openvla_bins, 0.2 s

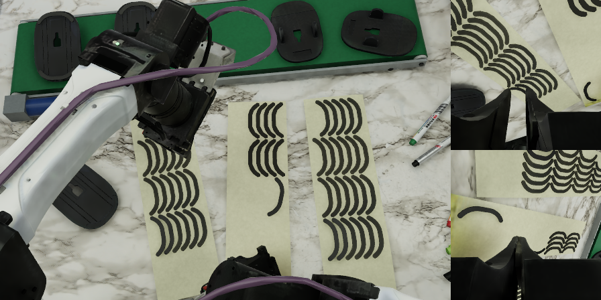R 15 162 750, -52 -1 86, -32 -92 -21, 0. L -67 -9 802, 23 21 95, 86 41 -30, 17. Camera 852, -9 -38 -92

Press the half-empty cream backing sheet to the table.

142 135 126 136 125 109 0 145 133 127 127 124 122 54
